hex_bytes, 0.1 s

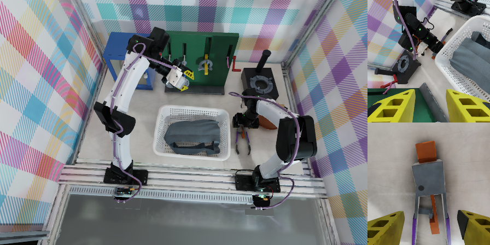R 306 901 444, -1 100 6, 100 1 -4, 63. L 20 604 489, 80 59 -15, -54 58 -61, 35. Camera 944, 0 89 46, 100 0 0

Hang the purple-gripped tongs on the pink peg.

7EA8038328007EC8035108008008008008008009C1
